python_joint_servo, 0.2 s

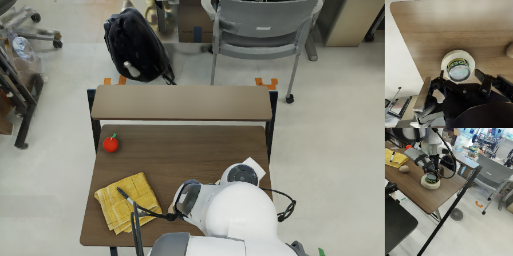R joints -9 41 1 -124 14 179 -22, 590 -94 47, 24 0 -97, 0 100 0, 91. Camera 245 2 1034, 51 3 -86, 5 -100 -1
arm.servo_j([-0.161, 0.707, 0.025, -2.162, 0.236, 3.128, -0.382])
arm.gripper.move(0.091)

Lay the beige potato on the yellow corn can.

arm.servo_j([-0.157, 0.710, 0.022, -2.155, 0.237, 3.126, -0.380])
